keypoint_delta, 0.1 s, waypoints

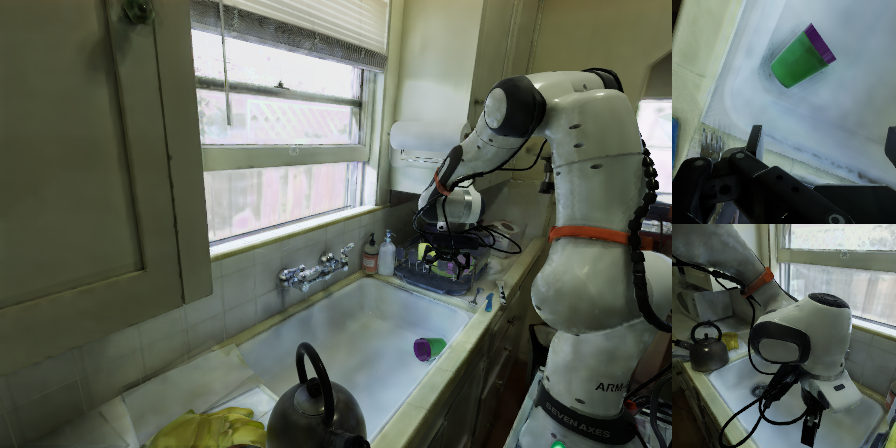R 378 475 1009, -2 100 0, -96 -2 27, 89. Camera 609, 1 28 96, 100 -3 0

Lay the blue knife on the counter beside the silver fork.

R502499501509497496502502503
